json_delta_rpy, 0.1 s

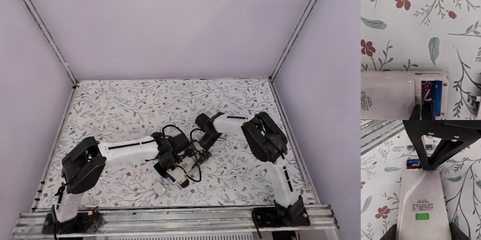R 234 -58 20, -53 64 -56, 77 64 1, 54. L 185 21 30, -8 -15 -99, -64 76 -6, 2. Camera -116 -2 889, 55 -2 -83, -3 -100 1

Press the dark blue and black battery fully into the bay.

{"right": {"position": {"x": -0.4, "y": 0.6, "z": -0.2}, "grip": 0.15}, "left": {"position": {"x": 0.9, "y": -1.4, "z": 1.2}, "rotation": {"roll": -0.2, "pitch": -0.3, "yaw": 0.0}}}
